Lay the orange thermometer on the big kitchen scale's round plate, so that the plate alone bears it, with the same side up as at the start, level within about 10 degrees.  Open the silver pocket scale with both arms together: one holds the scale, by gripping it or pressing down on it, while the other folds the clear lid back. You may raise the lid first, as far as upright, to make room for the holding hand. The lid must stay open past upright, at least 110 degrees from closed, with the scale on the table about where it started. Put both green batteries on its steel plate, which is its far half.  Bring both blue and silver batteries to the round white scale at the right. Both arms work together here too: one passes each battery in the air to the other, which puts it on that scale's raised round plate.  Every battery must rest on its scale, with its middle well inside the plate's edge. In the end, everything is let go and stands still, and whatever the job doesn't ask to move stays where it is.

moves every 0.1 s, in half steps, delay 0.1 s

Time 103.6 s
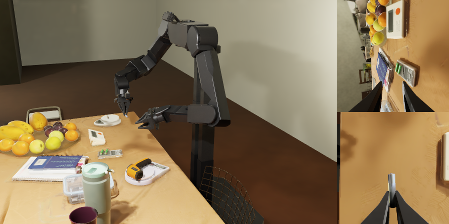C521 R439683728513589457408495462009e460619814 L464675669408539502539591514027e550636607

R409522631507508498500 L522484480
R408522634509508499500 L517490487
R414520630508510496500 L510494495
R418518623507510498500 L509498499
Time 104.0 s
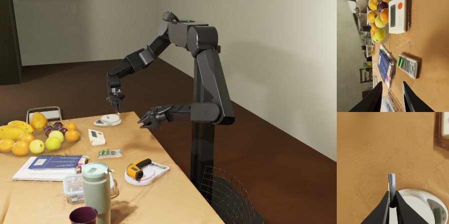C521 R427687748516589458408498462009e458612820 L466673666408539502539591514027e552633604

R442524589507508498500 L509500499
R469532561507506498500 L509500499
R493540530505502498500 L507500498
R500542517 L507500498
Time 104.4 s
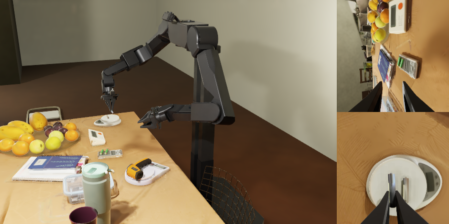C521 R417692763514590460406499465009e455607820 L466673666408539502539591515027e553633603

R499534504 L504500500
R501528496
R500522500
R499518504
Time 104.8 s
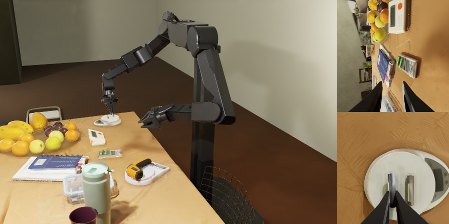C521 R417696763515590460406499465009e455608819 L466673666408539502539591515027e553632603

R499512502
R500508500
R501506498
R501506498
R501506498
R501506498
R500506500
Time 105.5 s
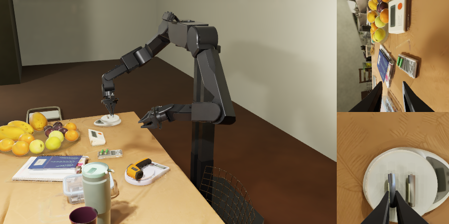C521 R416697763515590460406500465009e454609818 L466673666408539502539591515027e553632603

hold
hold
hold
hold
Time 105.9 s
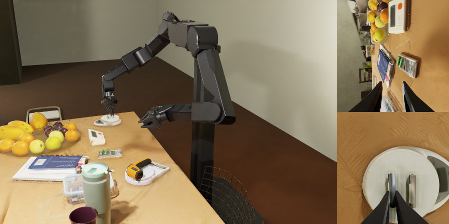C521 R416698764515591460406500465009e454609818 L467673666408539502539591515027e553632603

R500500500500500500512
R500500500500500500512
R500498500498500499509
hold
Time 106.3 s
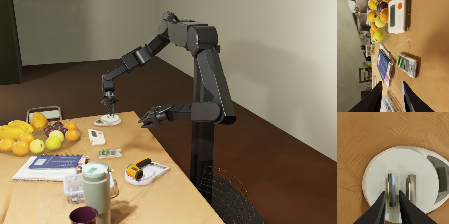C521 R416698763515590460406500465019e454609818 L467673666408539502539591515027e553632603

hold
hold
R502494501
R502488501
R500472500
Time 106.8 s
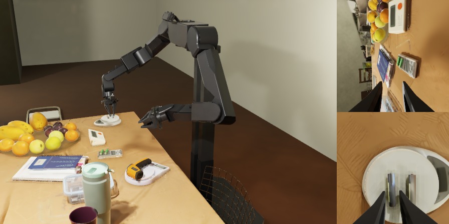C521 R416698764515591461406500465019e454609819 L467673666408539502539591515027e553632603

R500456500
R498436510499500504508
R499424525499500504508
R507424534499500504514
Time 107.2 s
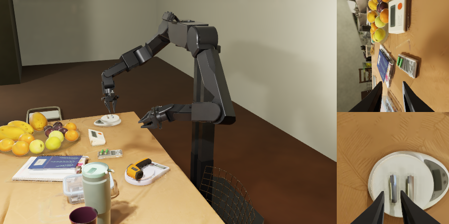C521 R417691763516591461406501465024e455606821 L467673666408539502539591515027e553632603

R514432537499500502510
R521452529500498500509
R519468524500498500505
R516484510
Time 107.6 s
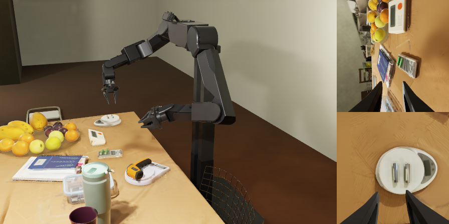C521 R417679769514591461406500466038e458599827 L467673666408539502539591515027e553632603

R512492509
R512496507
R512496507
R512496507
R510496508
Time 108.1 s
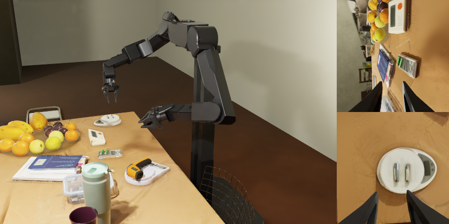C521 R418678769514591460406499465039e459598828 L467673666408539502539591515027e553632603

R506496507
R503498503
hold
hold
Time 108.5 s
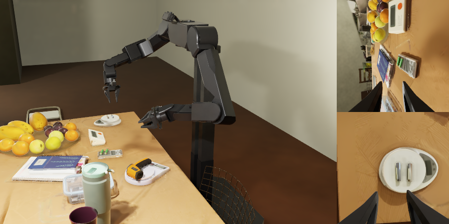C521 R419678770515591460406500465039e459598829 L467673666408539502539591515027e553632603

hold
hold
hold
hold
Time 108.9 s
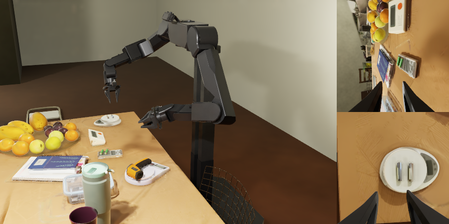C521 R419678770515591460406500465039e459598829 L467673666408539502539591515027e553632603

hold
hold
hold
hold
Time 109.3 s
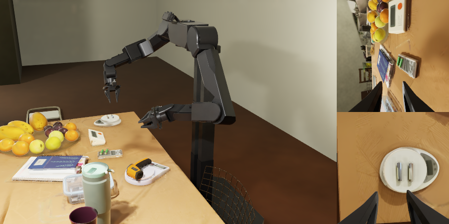C521 R419678770514591460406500465039e459598829 L467673666408539502539591515027e553632603

hold
hold
hold
hold
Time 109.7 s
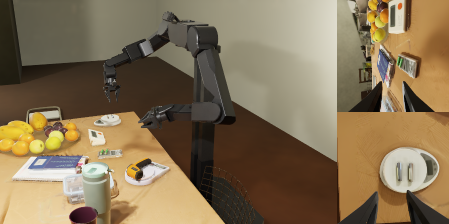C521 R419678770515591460406500465039e459598829 L467673666408539502539591515027e553632603

done
